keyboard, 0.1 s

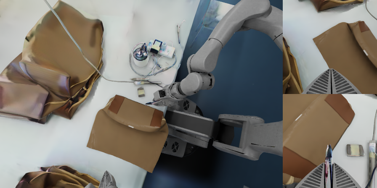R 81 834 137, -39 92 -8, -21 -1 98, 16. L -145 697 -198, -18 93 33, 75 -9 65, 0. Camera 942, 0 98 21, 100 0 0

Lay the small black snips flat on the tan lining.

R> r3 s30 q1 x4
